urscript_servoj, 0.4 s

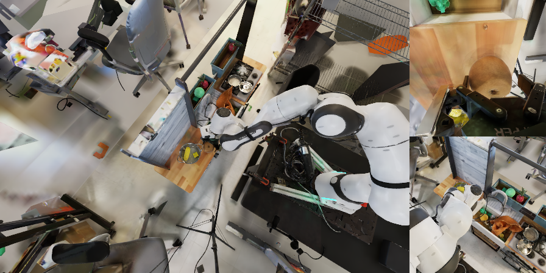R joints -24 71 31 -90 -20 151 -81, 643 126 143, -2 36 -93, -100 3 3, 89. Camera 558 315 1152, 14 -22 -96, -85 -53 0
servoj([-0.4150, 1.2308, 0.5461, -1.5738, -0.3406, 2.6336, -1.4170])
rq_move(0)

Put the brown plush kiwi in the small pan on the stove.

servoj([-0.4115, 1.2690, 0.5543, -1.5302, -0.3311, 2.6242, -1.4104])
rq_move(115)
